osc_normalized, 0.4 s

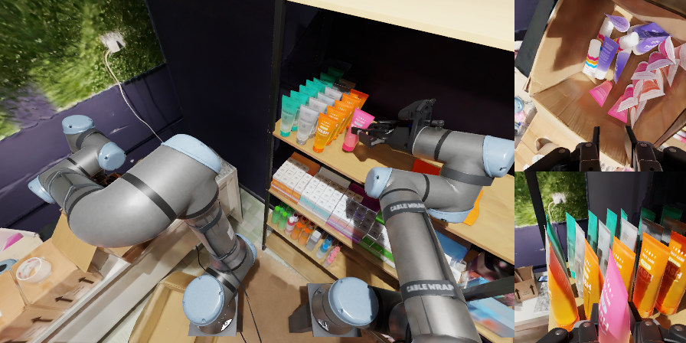R 421 -253 661, 75 54 -39, 58 -81 0, 32. L 365 679 391, -16 28 -95, 0 -96 -29, 29. Camera -92 57 1097, 62 0 -78, 0 -100 0

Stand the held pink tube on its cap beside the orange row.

[0.108, -0.055, -0.033, 0.000, 0.001, -0.045, 0.99, -0.050, 0.323, -0.500, 0.050, 0.066, 0.568, 0.34]
